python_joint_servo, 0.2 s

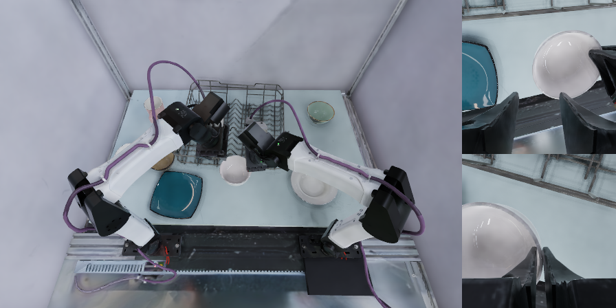R joints 50 89 72 -44 12 39, 243 -36 157, 47 23 -85, 18 -97 -16, 5. L joints -43 91 94 -70 -5 -35, 240 72 235, 34 -22 -91, -16 -97 17, 42. Camera -119 12 855, 51 2 -86, 1 -100 -2
right.servo_j([0.876, 1.551, 1.259, -0.775, 0.210, 0.682])
right.gripper.move(0.005)
left.servo_j([-0.754, 1.586, 1.637, -1.215, -0.085, -0.608])
left.gripper.move(0.042)

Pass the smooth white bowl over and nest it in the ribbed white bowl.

right.servo_j([0.868, 1.505, 1.295, -0.818, 0.198, 0.677])
right.gripper.move(0.000)
left.servo_j([-0.766, 1.552, 1.599, -1.208, -0.061, -0.623])
